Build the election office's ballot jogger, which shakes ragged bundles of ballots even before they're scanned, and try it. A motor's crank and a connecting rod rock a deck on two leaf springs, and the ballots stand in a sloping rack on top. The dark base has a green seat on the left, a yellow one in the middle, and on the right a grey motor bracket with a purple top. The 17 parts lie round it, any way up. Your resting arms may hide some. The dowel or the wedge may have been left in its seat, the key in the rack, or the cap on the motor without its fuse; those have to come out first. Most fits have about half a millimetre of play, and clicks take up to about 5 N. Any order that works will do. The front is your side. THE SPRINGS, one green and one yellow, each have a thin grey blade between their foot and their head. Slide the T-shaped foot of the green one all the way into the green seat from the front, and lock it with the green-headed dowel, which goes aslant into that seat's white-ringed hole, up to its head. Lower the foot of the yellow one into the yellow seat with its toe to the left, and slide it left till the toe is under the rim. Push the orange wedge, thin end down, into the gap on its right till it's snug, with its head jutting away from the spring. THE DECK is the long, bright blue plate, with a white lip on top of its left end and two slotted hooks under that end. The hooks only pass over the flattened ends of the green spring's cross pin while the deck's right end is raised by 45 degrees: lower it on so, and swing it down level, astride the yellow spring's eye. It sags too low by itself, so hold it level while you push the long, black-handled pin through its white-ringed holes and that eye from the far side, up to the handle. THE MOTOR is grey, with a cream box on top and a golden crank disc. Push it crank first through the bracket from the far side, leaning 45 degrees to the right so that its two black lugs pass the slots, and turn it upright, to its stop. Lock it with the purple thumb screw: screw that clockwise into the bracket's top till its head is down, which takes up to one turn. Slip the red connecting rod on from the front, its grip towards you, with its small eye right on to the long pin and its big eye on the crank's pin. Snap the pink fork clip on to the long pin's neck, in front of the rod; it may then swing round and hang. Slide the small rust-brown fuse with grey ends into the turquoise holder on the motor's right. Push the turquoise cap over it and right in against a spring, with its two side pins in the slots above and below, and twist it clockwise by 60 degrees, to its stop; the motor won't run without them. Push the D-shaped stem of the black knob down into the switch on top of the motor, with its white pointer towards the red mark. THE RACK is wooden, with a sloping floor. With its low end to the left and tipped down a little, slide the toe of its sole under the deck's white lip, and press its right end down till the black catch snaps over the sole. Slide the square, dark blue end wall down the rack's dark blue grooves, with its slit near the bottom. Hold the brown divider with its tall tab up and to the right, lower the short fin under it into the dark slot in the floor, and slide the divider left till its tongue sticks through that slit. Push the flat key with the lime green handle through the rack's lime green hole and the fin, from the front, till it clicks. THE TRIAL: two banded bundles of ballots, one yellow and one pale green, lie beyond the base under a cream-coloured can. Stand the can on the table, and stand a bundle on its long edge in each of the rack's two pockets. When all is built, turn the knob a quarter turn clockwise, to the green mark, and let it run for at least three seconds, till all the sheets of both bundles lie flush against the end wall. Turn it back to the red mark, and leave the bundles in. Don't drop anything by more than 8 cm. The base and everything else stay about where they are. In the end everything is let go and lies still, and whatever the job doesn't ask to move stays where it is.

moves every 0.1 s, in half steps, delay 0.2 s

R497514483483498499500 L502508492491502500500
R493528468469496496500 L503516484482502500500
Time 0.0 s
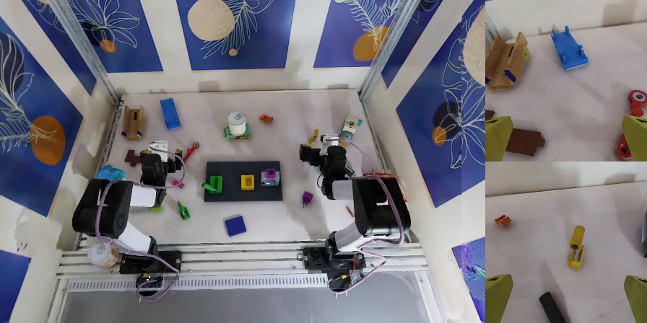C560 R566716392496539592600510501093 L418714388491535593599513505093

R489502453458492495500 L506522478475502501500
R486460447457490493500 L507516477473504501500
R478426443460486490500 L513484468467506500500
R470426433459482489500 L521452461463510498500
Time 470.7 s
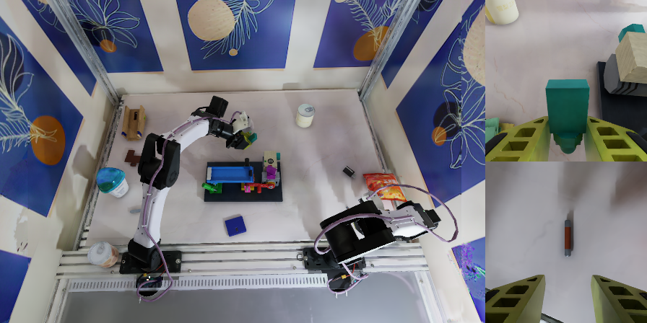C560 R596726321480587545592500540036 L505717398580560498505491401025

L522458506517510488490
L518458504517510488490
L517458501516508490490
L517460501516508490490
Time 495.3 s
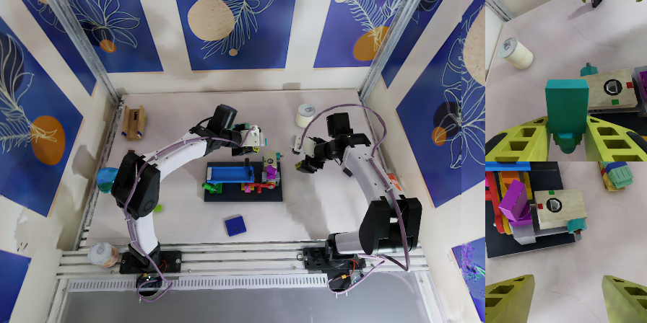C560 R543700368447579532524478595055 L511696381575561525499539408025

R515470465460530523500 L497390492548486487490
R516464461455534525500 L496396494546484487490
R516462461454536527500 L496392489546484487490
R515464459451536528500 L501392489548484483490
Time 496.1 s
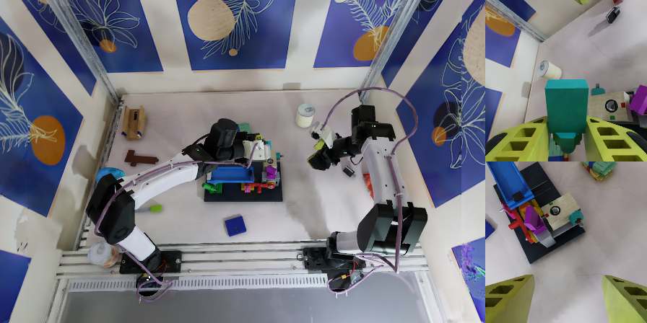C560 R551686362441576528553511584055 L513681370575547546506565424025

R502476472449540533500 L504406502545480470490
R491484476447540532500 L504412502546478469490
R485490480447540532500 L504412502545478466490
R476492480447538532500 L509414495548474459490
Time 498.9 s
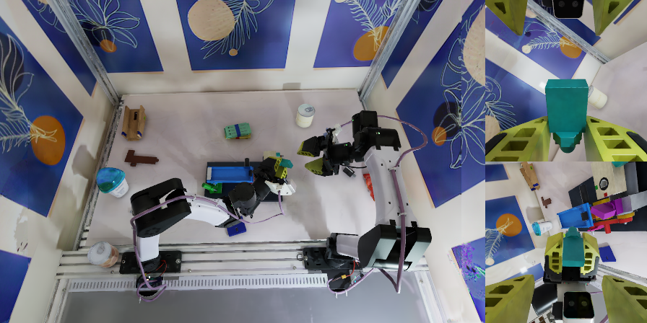C560 R537673349419556519550582472055 L528683356564491577549582469025

R491516500
R491516500
R492516498
R494512499
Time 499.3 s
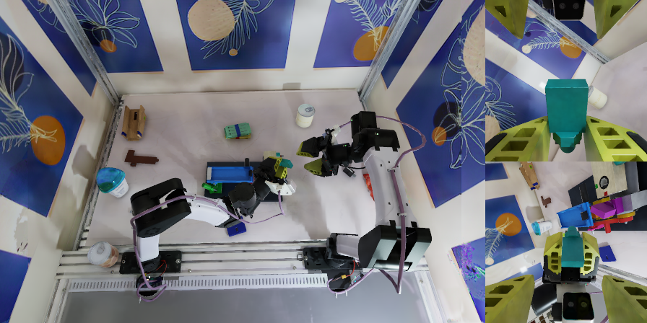C560 R537673349419556519550582471055 L528683356564491577549582469025

R497506501
hold
hold
hold
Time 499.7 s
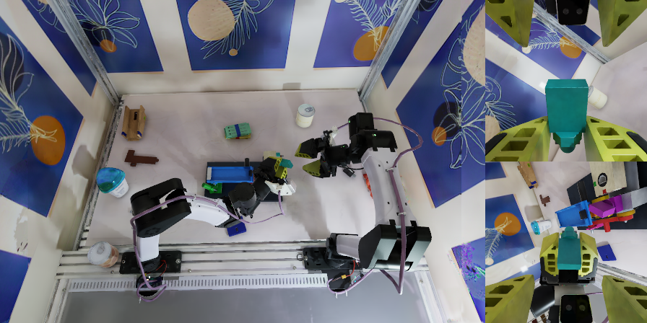C560 R536675349419556518550582470055 L528683356564491577549582469025

hold
R496504505
R493506510
R485512513500502500500
R480516515
R475520515
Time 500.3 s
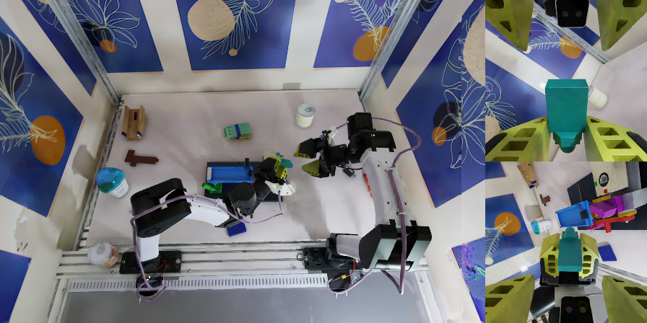C560 R535675349419555517549582471055 L528683356564491577549582469025

R478514514504502497500
R484510515504504495500
R491508514504504495500
R494510513505504494500
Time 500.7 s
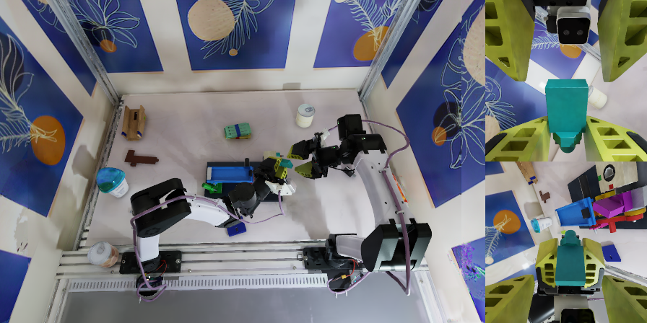C560 R530678349417554515548582470055 L528683356564491577548582469025

R494512508505504494500
R495512506503502493500
R497512505503502493500
R501510507503502493500
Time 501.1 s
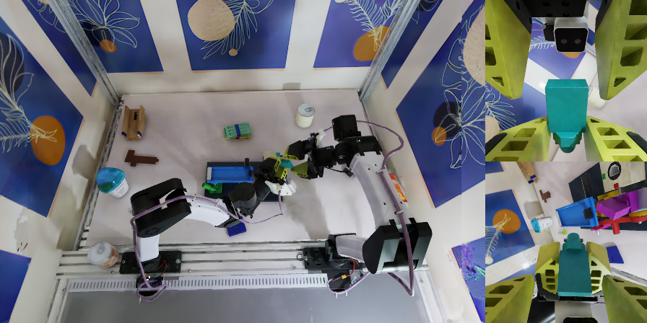C560 R528679350417554514548582470055 L528683356564492577548582469025

R502510505503502495500
R504508506503504495500
R506506507503504493500
R506504507505504494500
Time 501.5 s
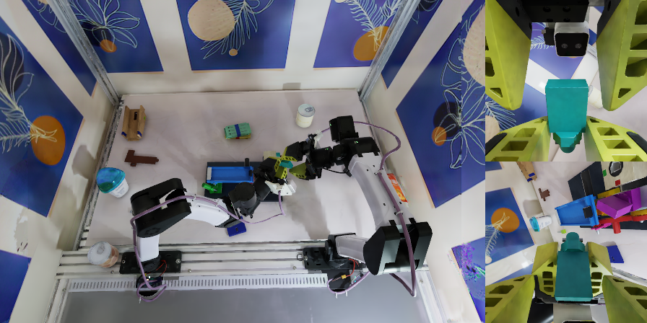C560 R527680349417554513549582470055 L528683356564492577548582469025

R506502507505502494500
R508502506505502494500
R506502505503502495500
R505502504
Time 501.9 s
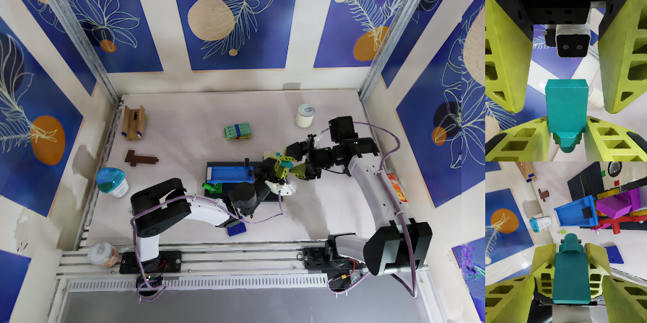C560 R527681349417555514549582470055 L529683356564492577548582469025

R503500504
R501498503
R501496503
R501496503
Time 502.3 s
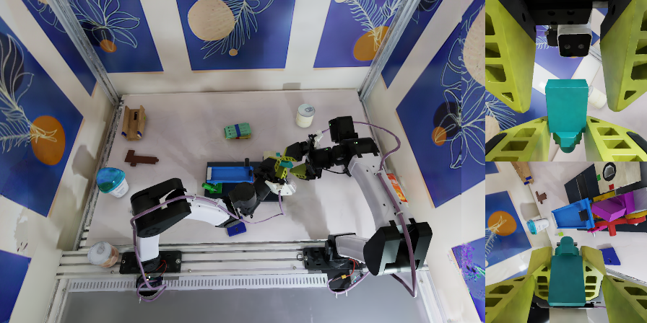C560 R527681350419556515550581469055 L529683356564492577548582469025

R499496502
R499496502
R499496502
R499496502
R500496500
R500496500502500501460
R499496502502500501460
R500496500502500501463
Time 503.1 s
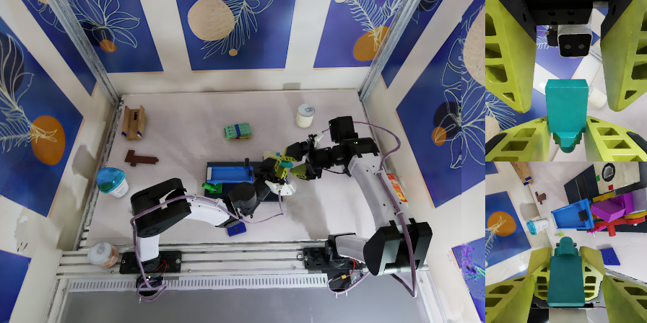C560 R527681350419556515550581469046 L529683356564492577548582469025

R502496501502500501475
R500496500502500501475
R500496500502500501475
hold
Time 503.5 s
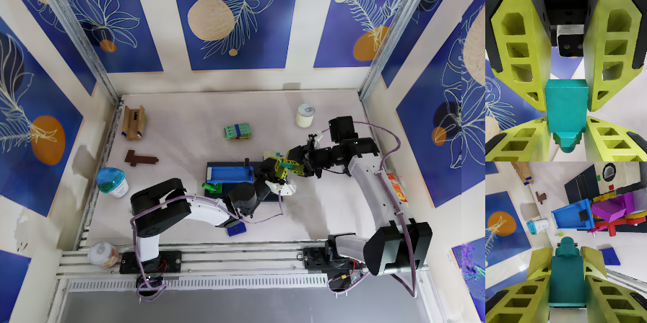C560 R527681350419556515550581470025 L529683356564492577548582469025

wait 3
L499500502500500500520
L499500502500500500520
L496500500500500500518
L494498499
L483498490499498497500
L473502478
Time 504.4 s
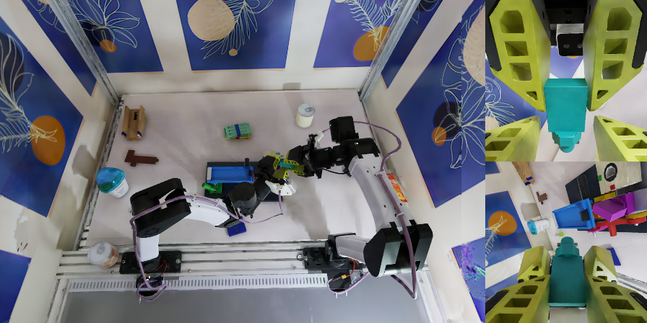C560 R527681350419556515550581470025 L529682355564491577548582469044

L466512468
L464524468
L466524473
L470524479
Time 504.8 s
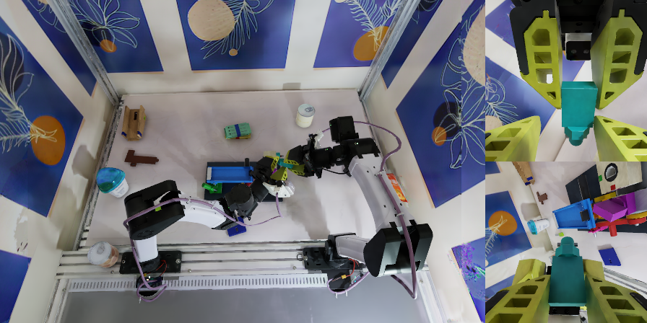C560 R527681350419556515550581470025 L526680352564490576550581469044

L471520482
L477516489
L479518488
L479522488498498504500
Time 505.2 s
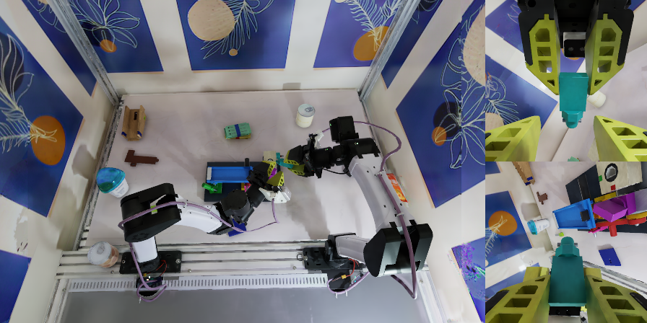C560 R527681350419556515550581470025 L524681349564490576550581469044

L479528483
L480526486
L483522490
L485520495
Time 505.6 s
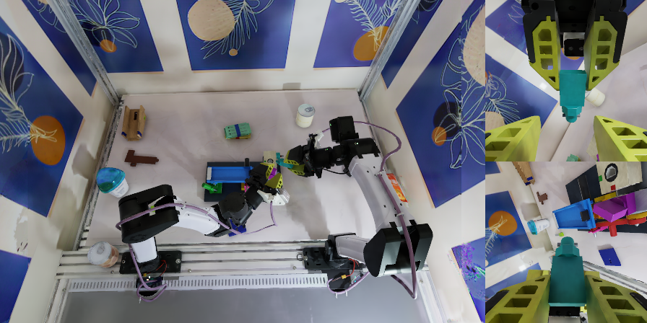C560 R527681350419556515550581470025 L523681347564490576550581468044

L484518497
L484520497
L486520498
L489516499
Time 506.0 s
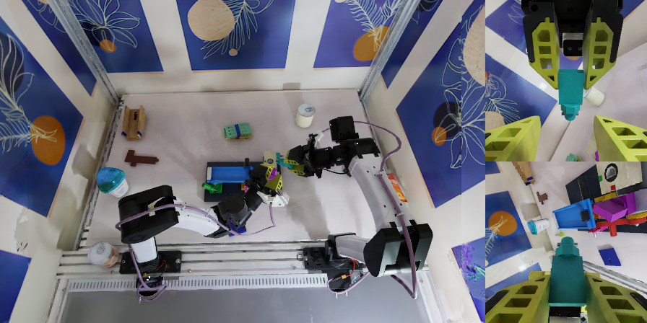C560 R527681350419556515550581470025 L522681346564490576550581468044

L494508499
L498506499
L498504499
hold
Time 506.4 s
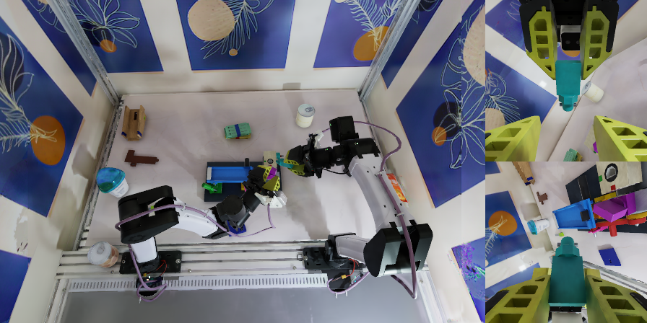C560 R527681350419556515550581470025 L521683346564491577549581469044

L500504500
L502504501
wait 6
R503500508511496501490 L503522499494508513500
R505498513521492501490 L505540498489514523500
R505500513529488500490 L499546497484516530500
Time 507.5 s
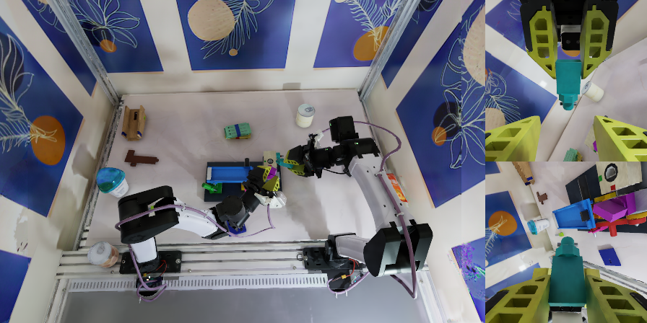C560 R527681350419556515550581470025 L520683346564491577549581469044

R507502514531488499490 L496544494480518528500
R506508510531488499490 L491542496476518526500
R506512507529488500490 L490546493475520526500
R510518507536486499490 L482552491468522531500
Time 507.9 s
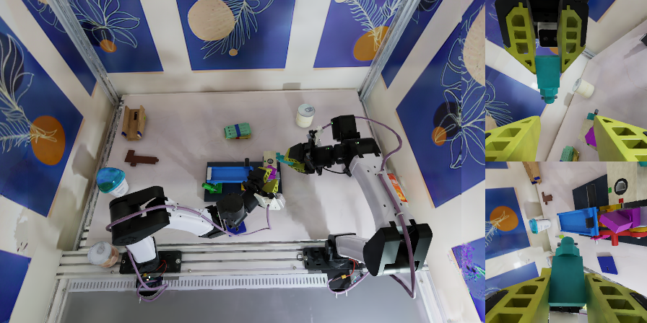C560 R528679352417553519551584484025 L520686345568501573538585463044

R512520508545482499490 L473554487459524536500
R514520509552480498490 L467548485452526535500
R514518509556480498490 L467542482449524533500
R512516508557480496490 L473536483446524530500
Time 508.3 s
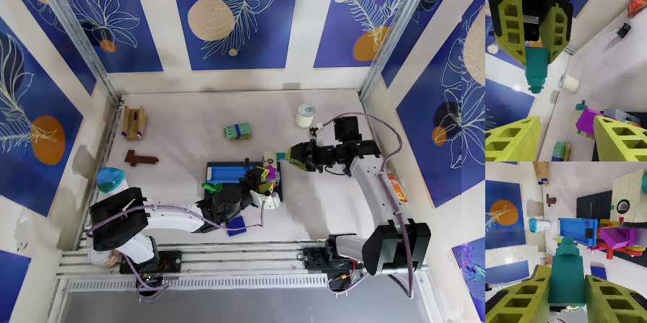C560 R529681355416550522551586501025 L517689345573518566524583450044

R514514509559480497490 L477526483443522526500
R512510508562480496490 L482518487442520524500
R512510508562480496490 L483514490440518520500
R512510508563482494490 L487512500439516517500
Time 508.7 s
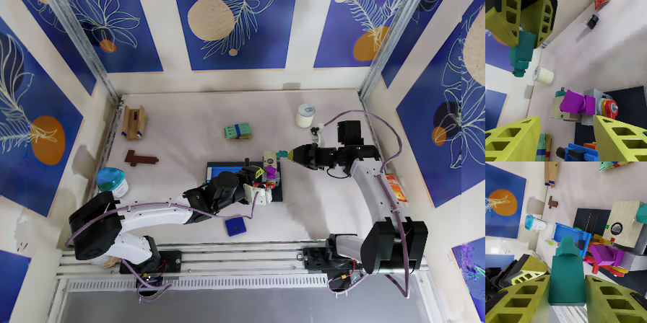C560 R531684357415545526551582526025 L513692345574540553508573433044

R512510508563482492490 L488514506437514516500
R512510508562484492490 L493520510435512516500
R512510508562484492490 L494530508431512516500
R512510508562484492490 L492534507430510513500
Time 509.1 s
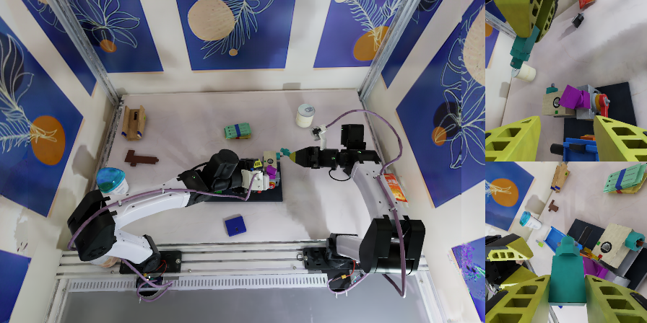C560 R533686360413539531550570551025 L511689349574555539501557418044

R513512506562484490490 L490528506429506510500
R512512508562484490490 L493522506429504509500
R512516508561484489490 L493516506429502506500
R514518509559486488490 L494514508435500502500
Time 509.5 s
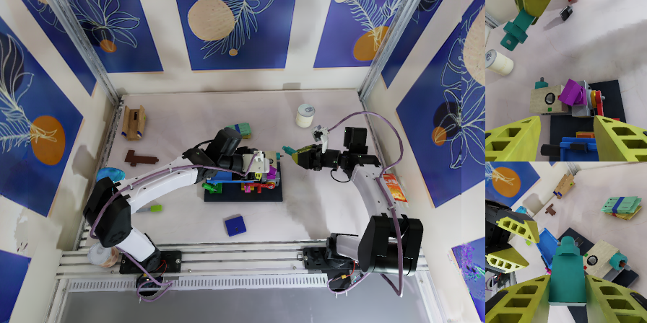C560 R535686363413534535548550572025 L511691355572566522497534406044

R514522509556486489490 L493514510437498501500
R514524509556488489490 L494512508451498501500
R512524508557488487490 L498508510462498500500
R512522508557488487490 L496508498473500501500
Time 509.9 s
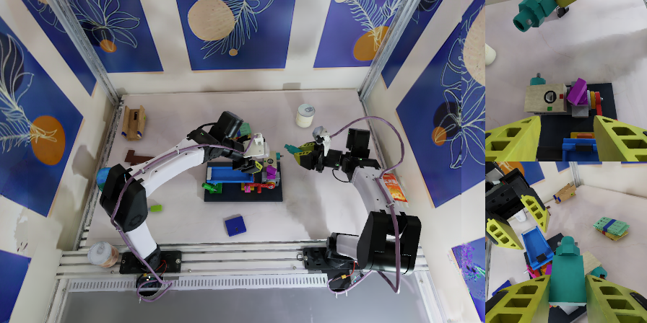C560 R538687365412528538545525586025 L512692362572569508499513401044

R511522510555488486490 L494506493478500500500
R513522510555490486490 L494508488479500501500
R512524508556490485490 L495506491479500501500
R513524506556492485490 L495506491481500502500
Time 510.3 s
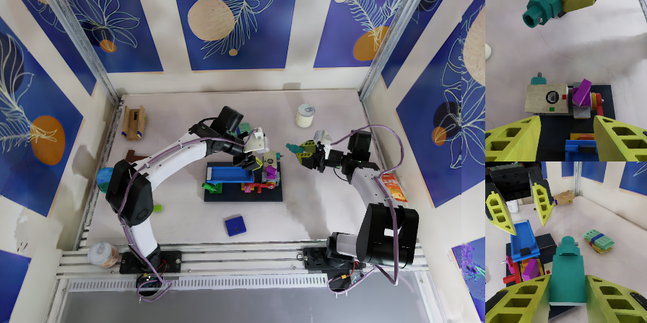C560 R540689368411522540541497591025 L512692363572569504499507400044

R513524506554492484490 L494506493482500500500
R513524506554492484490 L494508493484500501500
R513524506554492484490 L495508491488500501500
R514526504554494484490 L499504493493500501500
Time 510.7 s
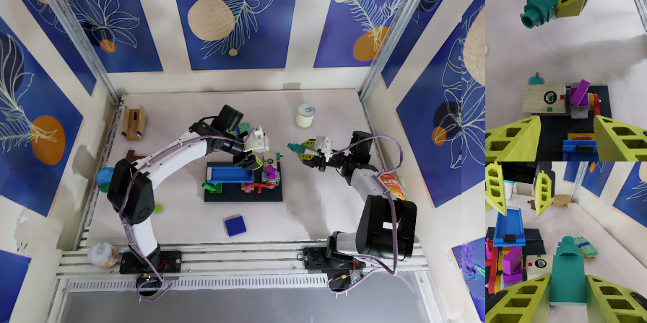C560 R542691371411518542536470588025 L512692363572569501499503400044

R512526503552494483490 L500500496
R512524503552494483490
R513522506552494483490
R514526504552496483490
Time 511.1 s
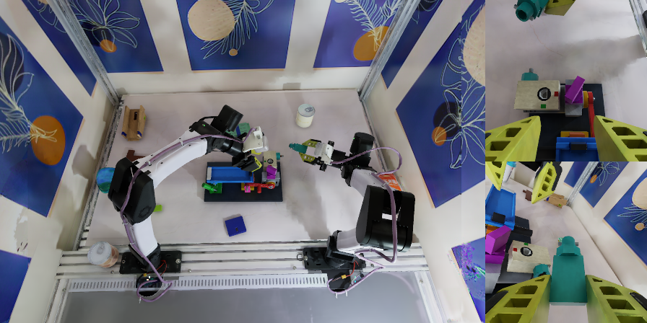C560 R544692373411513543529444578025 L511693362572570498499498400044

R512526503551496482490
R512526503551496482490
R512524503551496480490
R514526504551498480490
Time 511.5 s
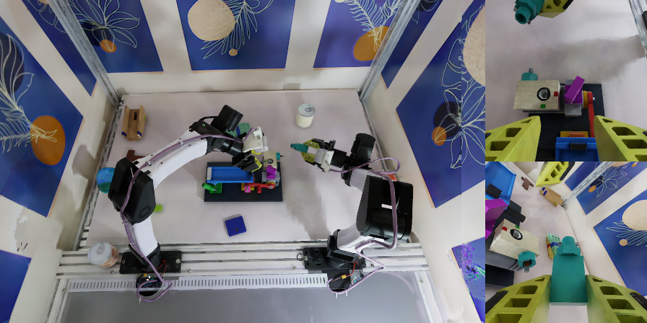C560 R545694376410509543521423561025 L511693362572570498499498400044

R512526503551498482490
R512526503551498482490
R513526502549500481490
R513524502550500479490
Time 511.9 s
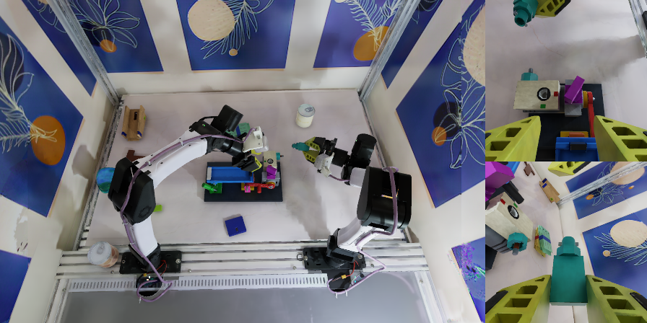C560 R547696378410506542512408538025 L511693362572570498499498400044

R512522503551500480490
R511534505546502482490
R513542506541502484490
R507558503528504489490
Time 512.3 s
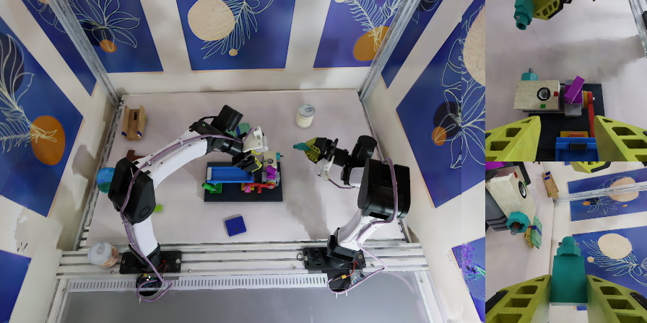C560 R549698380409503542502401513025 L511693362572570498499498400044

R503564499517504493490
R499566497506504496490
R497546492
R493540492497506501490
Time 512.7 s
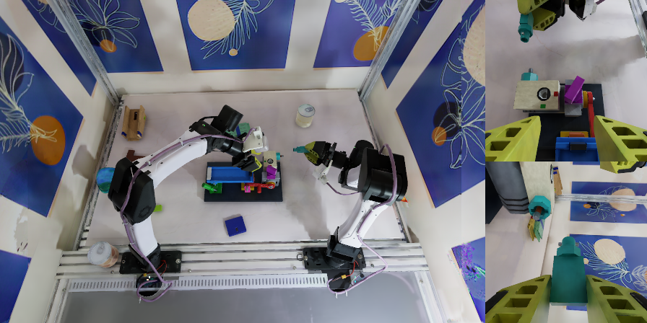C560 R550705382409502542497400498025 L511693362572570498499498400044

R489538490492506503490
R489542490485508504490
R488538492481508507490
R483528494481508507490
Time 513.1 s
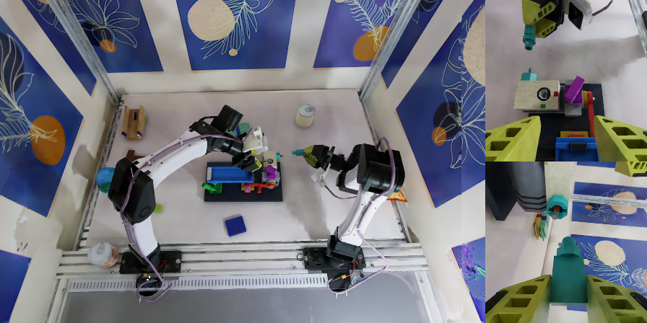C560 R550710382409502542496400494025 L511693362572570498499498400044

R480528495480508506490
R478522494480508506490
R480520495480508506490
R483520494480508506490
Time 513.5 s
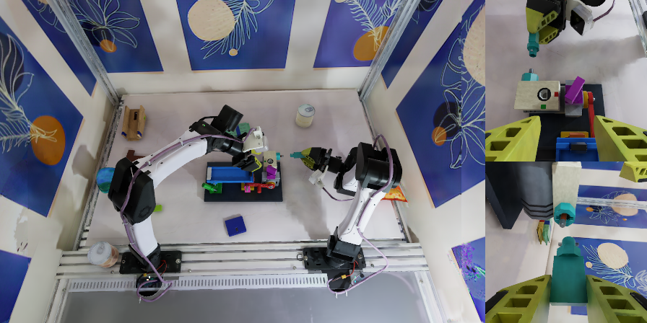C560 R548712381408501540496400495025 L511693362572570498499498400044

R487520494480508504490
R494522495480510504490
R495522496480510504490
R497522496480510504490
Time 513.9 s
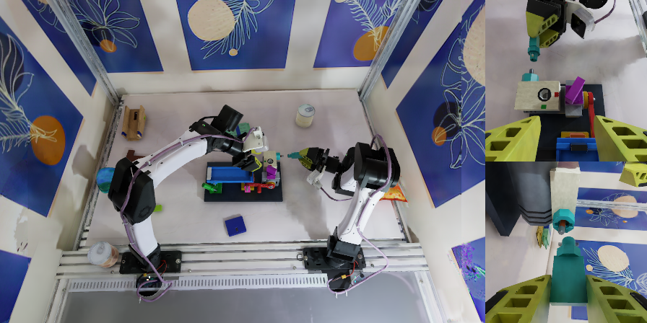C560 R546712380408501539497400496025 L511693362572570498499498400044

R497520496480510504490
R497520496480510504490
R496518498483508503490
R497512501488506503490
R499506502492504503490
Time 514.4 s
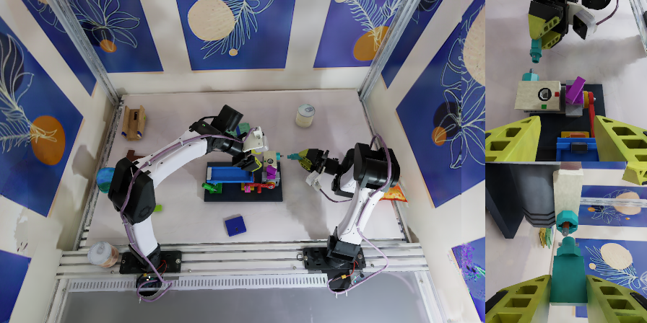C560 R545714380409502541497400499025 L511693362572570498499498400044

hold
hold
hold
hold
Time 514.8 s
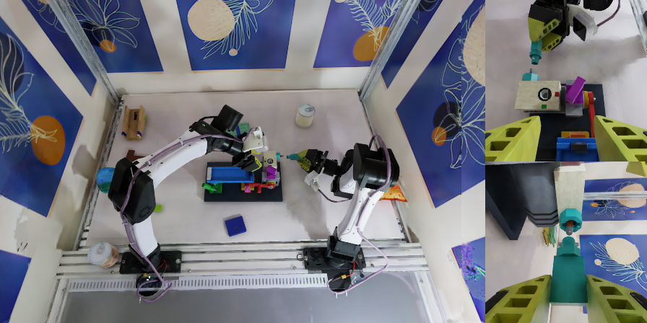C560 R545715380410503543499400505025 L511693362572570498499498400044

hold
R496500498
R496498500
R492498503
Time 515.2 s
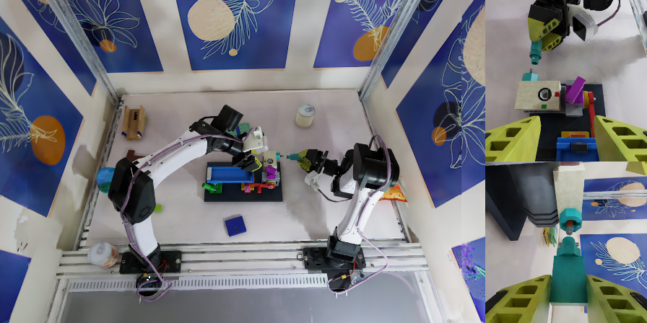C560 R545715380410503543499400505025 L511693362572570498499498400044

R493496506
R494496504
R497496505
R500496504
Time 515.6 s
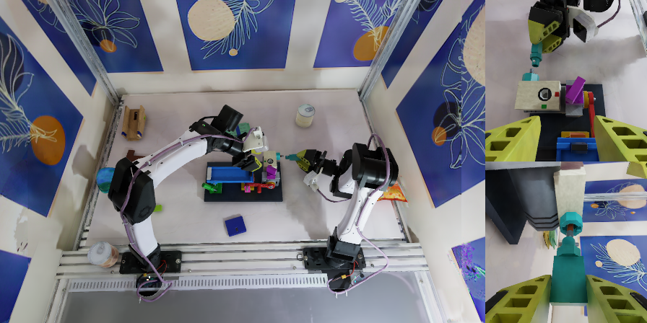C560 R544715380409503542499400505025 L511693362572570498499498400044

R500498504
R500496504
R500498504
R501498503
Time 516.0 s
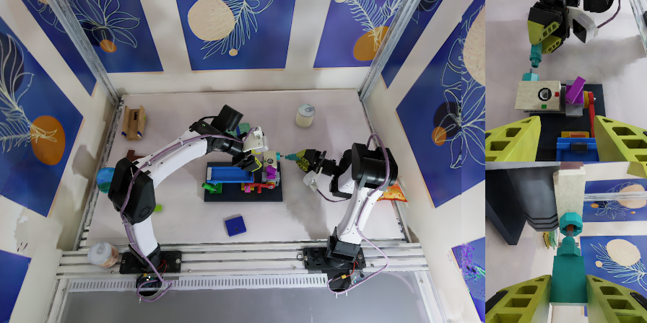C560 R544715380410503543499400505025 L511693362572570498499498400044

R501498503
hold
hold
hold
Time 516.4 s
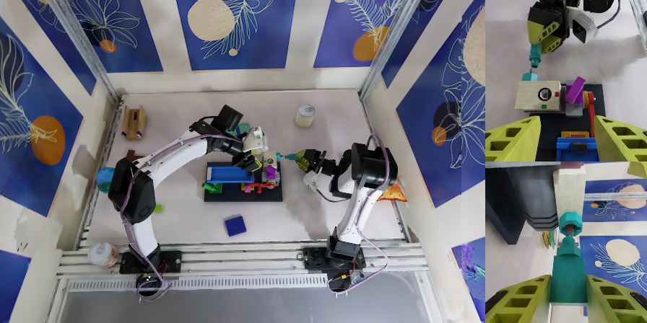C560 R544715380410503543499400505025 L511693362572570498499498400044

R498498504
R496498503
R496498505
R494498504
R496498503
R498498504
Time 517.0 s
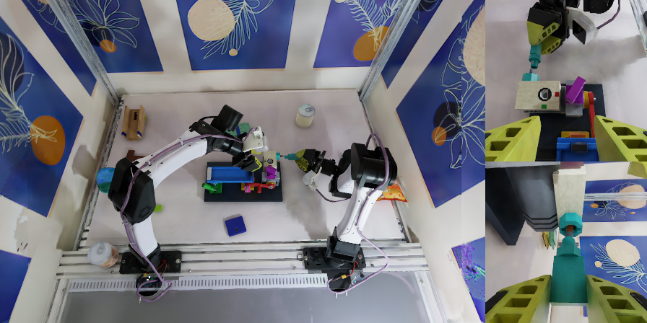C560 R543715380410503543499400504025 L511693362572570498499498400044

hold
hold
hold
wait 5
R499498502
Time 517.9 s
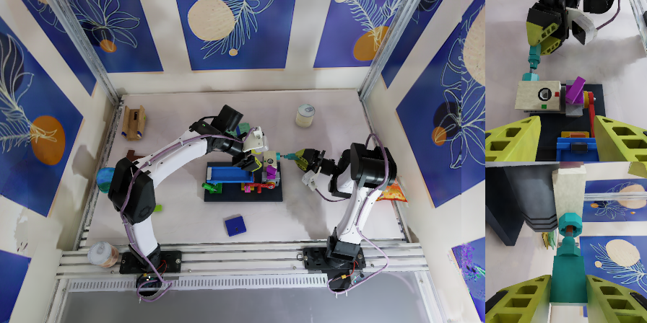C560 R543715381410503543499400504025 L511693362572570499499498400044

R499500502
R497500501
R497500501
R496500500
R496500500
R496500500
R496500500
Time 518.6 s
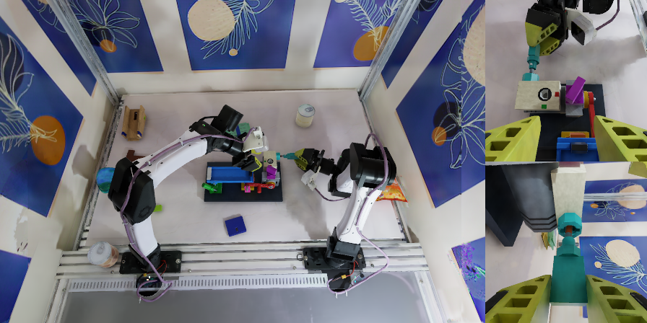C560 R542715381410503543499400504025 L511693362572570499499498400044

R496500500
R494500499
R494500499
R494500499
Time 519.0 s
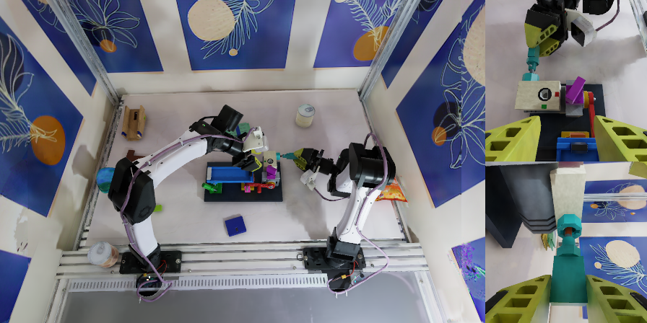C560 R541715381410503543499400504025 L511693362572570499499498400044

R496500498
R496500498
hold
hold
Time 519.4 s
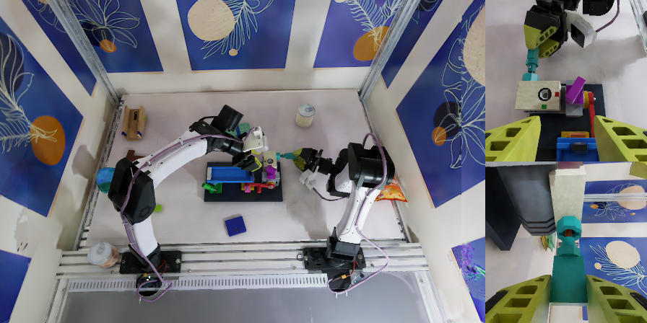C560 R541714381410503543499400504025 L511693362572570499499498400044

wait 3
R500502496
R500502496
R500502496
R500502496
